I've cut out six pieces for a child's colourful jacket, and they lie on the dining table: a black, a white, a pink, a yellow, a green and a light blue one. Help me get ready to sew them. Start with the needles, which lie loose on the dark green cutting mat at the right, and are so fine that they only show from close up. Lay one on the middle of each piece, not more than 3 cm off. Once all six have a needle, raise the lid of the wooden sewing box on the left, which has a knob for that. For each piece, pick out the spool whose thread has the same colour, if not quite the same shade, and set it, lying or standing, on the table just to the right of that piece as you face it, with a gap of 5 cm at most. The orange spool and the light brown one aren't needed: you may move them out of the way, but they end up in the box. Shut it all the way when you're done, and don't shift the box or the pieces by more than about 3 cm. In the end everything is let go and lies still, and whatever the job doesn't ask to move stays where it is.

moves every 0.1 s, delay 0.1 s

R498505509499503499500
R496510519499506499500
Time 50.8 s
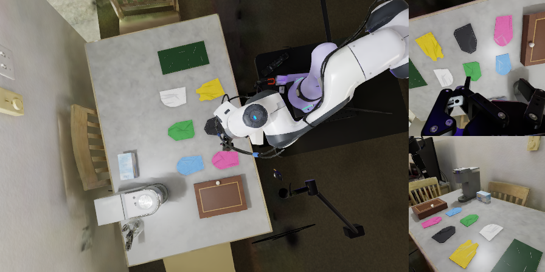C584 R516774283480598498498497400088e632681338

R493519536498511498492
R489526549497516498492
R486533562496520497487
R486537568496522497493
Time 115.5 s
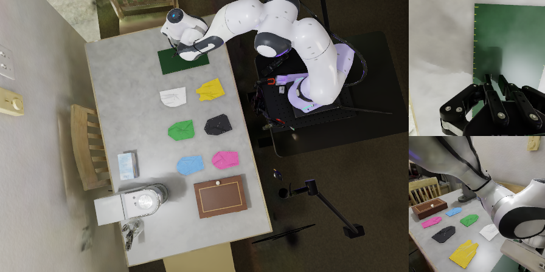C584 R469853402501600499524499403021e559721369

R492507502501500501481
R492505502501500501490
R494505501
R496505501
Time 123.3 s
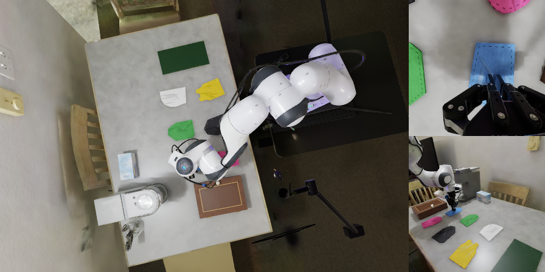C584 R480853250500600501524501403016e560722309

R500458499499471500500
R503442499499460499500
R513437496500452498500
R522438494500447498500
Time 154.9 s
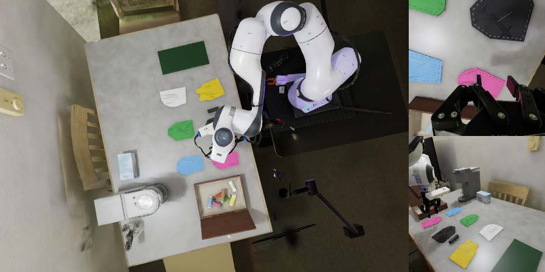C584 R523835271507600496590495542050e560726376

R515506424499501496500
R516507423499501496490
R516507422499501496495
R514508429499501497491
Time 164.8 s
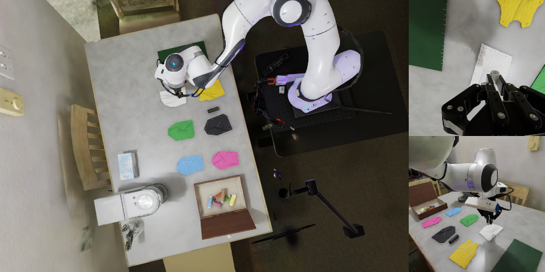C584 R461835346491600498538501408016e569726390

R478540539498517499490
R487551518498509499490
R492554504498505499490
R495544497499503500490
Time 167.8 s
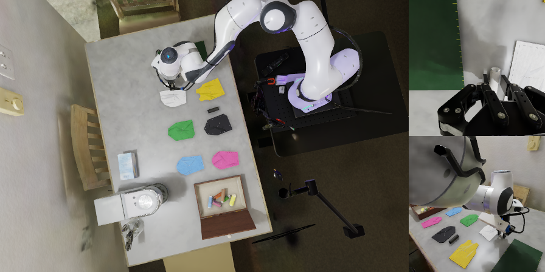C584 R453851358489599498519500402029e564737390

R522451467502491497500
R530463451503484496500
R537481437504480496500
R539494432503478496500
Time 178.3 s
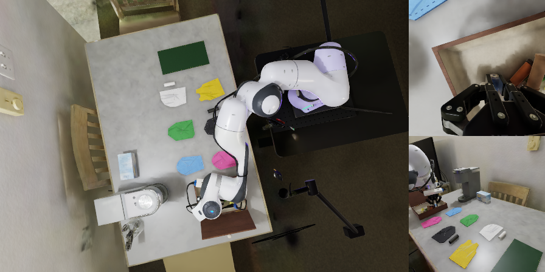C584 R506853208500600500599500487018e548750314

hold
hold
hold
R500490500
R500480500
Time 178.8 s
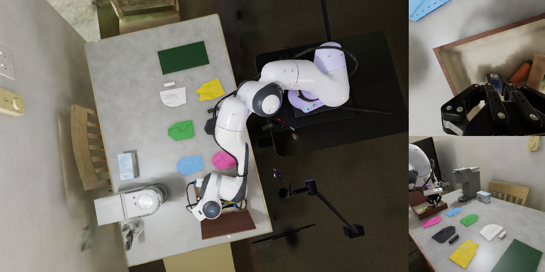C584 R506853209500600500599500487018e548749314

R498465505
R496452510
R489458531501513500490
R482468549501527500490
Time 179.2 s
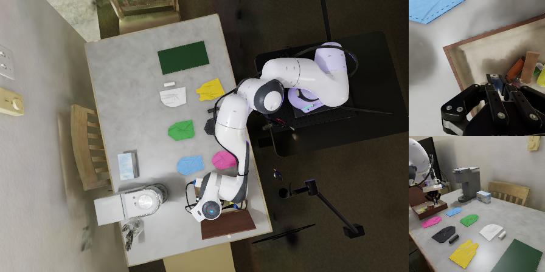C584 R504842210500600499599500485018e548744319

R476483565501536500490
R475494573500540499490
R475498572499541500490
R476499569499541500490
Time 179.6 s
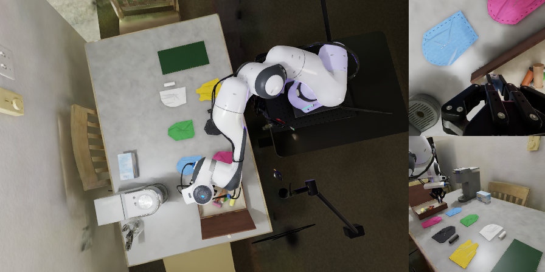C584 R496838228501600501589500454018e547737330

R476498566499541501490
R475497564499541502490
R474498564499542503490
R473499564500544503490
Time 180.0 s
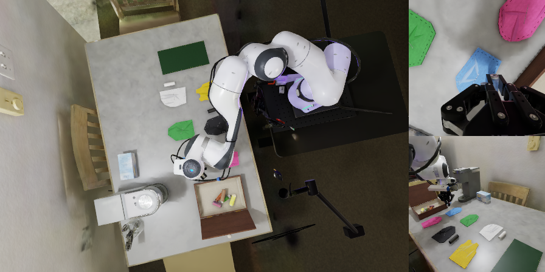C584 R488839251502600501562499422018e548733345

R476511555500537502490
R479521546500530502490
R487532524499519502490
R493538507499511502490
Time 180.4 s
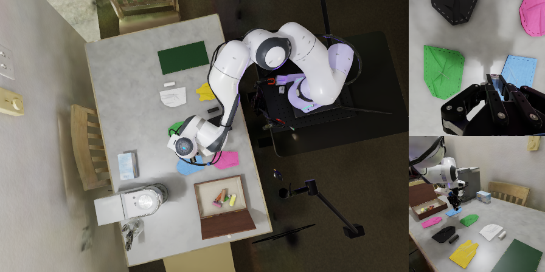C584 R481843270502600501530501405018e550730354

R496533494498505502490
R495528487498502503490
R493518484498501503490
R492511484498501503490
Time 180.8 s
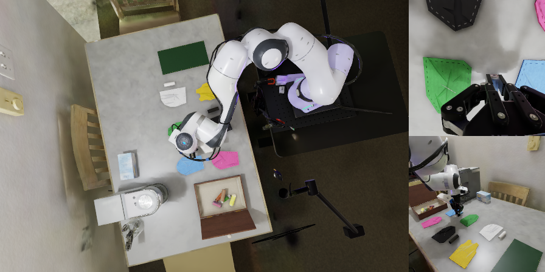C584 R482852274503600501524500403018e549733355

R491506485499500503490
R490504486499500503490
R490504486499500503490
R490504487499500503490
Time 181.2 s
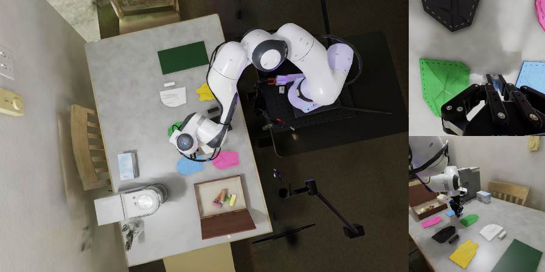C584 R482853274503600501524500403018e549734354

R491504488
R493504491
R496503495
R498502499
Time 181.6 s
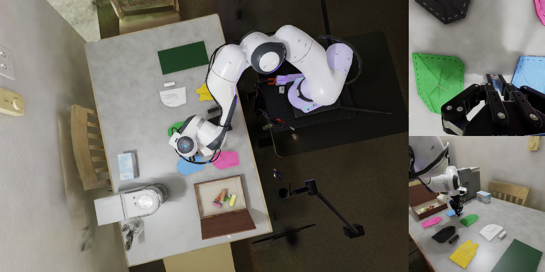C584 R480854271500600501524500403018e548735353

hold
hold
R501499502
R501499502
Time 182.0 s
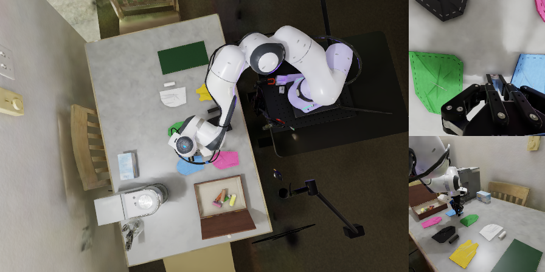C584 R479854270500600500524500403018e547736352

R501499501
R501499502
R501499502
R501499502
R501499501
R501499501
R501499501
R501499501
R501499501
R501499501
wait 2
R502499501500500500514
R502499501500500500514
R502499501500500500514
R501499500500500500506
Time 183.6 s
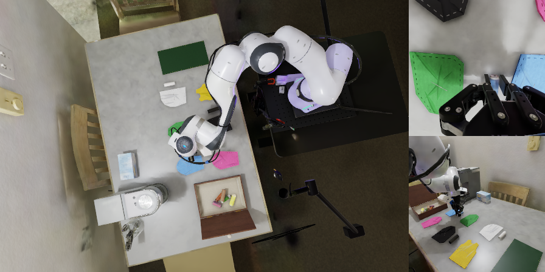C584 R480855271500600500524500403028e548736352

hold
R500498500
R500498500
hold
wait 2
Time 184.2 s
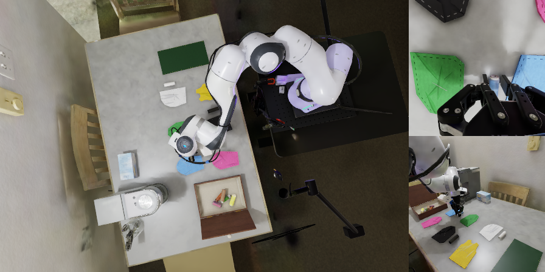C584 R480854271500600500524500403031e548735353

hold
R500490499
R500480499
R502462495
R505449492
R513451476499507495500
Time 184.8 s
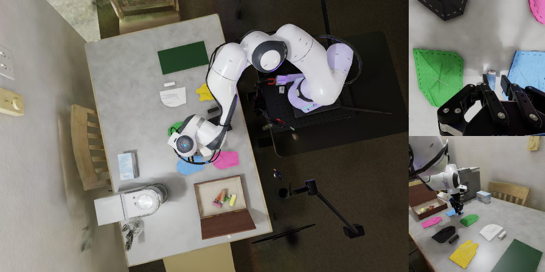C584 R479847269499600498523498403031e549733353

R520458461498513491500
R525476446498518488505
R526491437498521487505
R524500430498522486506
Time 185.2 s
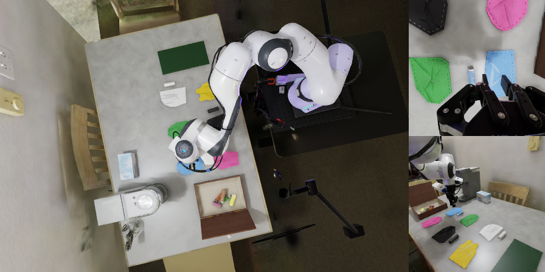C584 R485836258505600494512494401034e550729350

R522505427498522485500
R520509427498522484500
R518512427498522483500
R518514428498522482500
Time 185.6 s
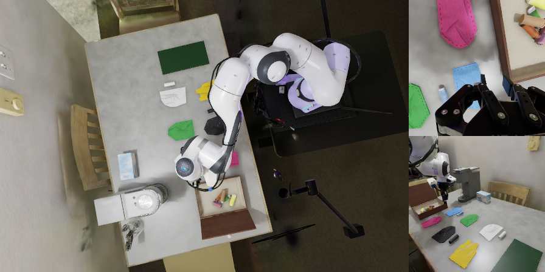C584 R494834237515598489491490401038e548732338

R518515428499523481500
R517518435499521482506
R516520441500519483506
R512524457501513487500
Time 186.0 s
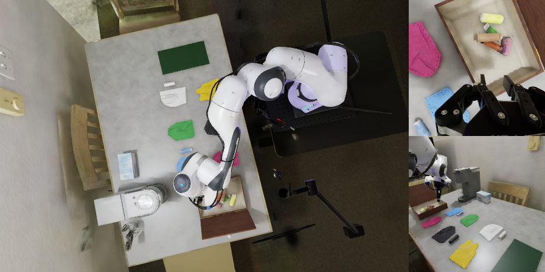C584 R501835217525595482470490405042e547740326

R509526471501509490500
R504523484502505493500
R501518493502503494500
R499513498502503495500
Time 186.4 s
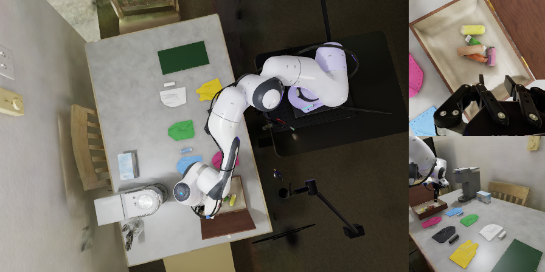C584 R504839207529593480462492408044e547746319

R500511500502502496500
R501510500502502496500
R502511500502502496500
R501510499501502496500
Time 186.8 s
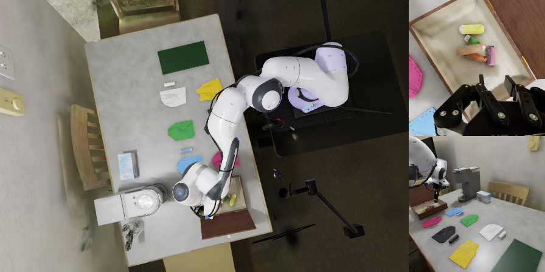C584 R504840207531593480461493408044e547747318

R499507498
R497503499
R497500500
R498498500
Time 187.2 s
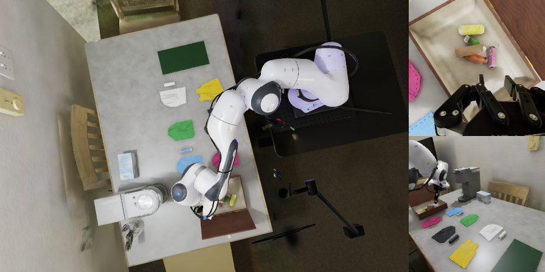C584 R504842207533592480459495409044e547750316

R499497501
R501498501
R501498501
R501498501
R501498501
R501499501
R501499501
R501499501
R501499501
R501499501
R501499501
R501499501
R501499501
R501498501
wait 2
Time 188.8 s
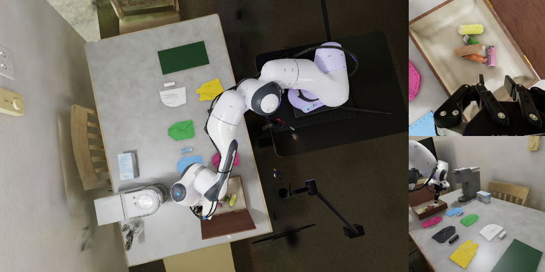C584 R504842207533592480460495409044e547750316

hold
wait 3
R502506498500499500500
R504511495500498501500
R507517493
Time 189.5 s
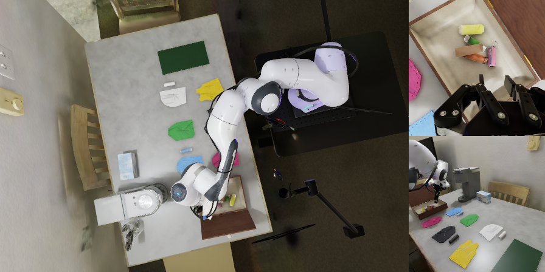C584 R504842207533592480460495408044e547749316

R507522491
R504525490
R502527489
R500525489
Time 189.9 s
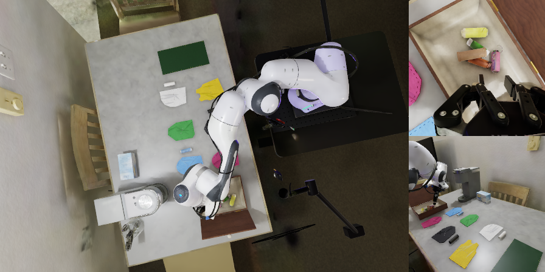C584 R507845207534592482462496408044e547750316

R499523489
R497519490498500503500
R496516490498500503500
R497514490499500503500
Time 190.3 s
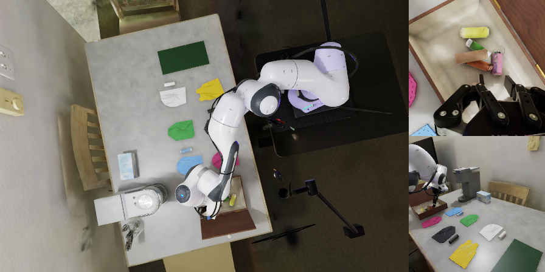C584 R509848206535592482462496408044e547752315

R498512490
R501511489499500503500
R503511488499501503500
R505511487499501503500
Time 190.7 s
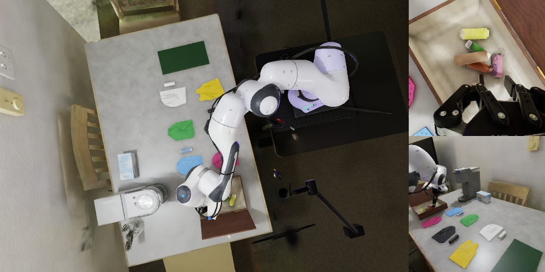C584 R510849206535592482462496407044e547752315

R506510488499501503500
R505509489500502503500
R503508489500502503500
R500507491500502503500
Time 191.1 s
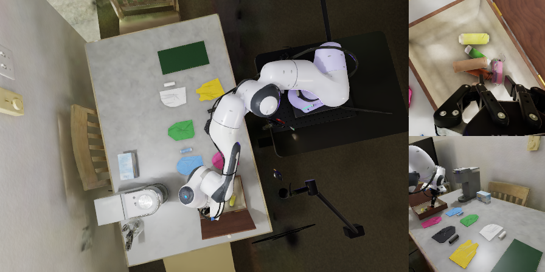C584 R513850204536592481463495407044e547752315

R498506492500502503500
R497506492500503503490
R497506492500503503490
R497506492500503503484
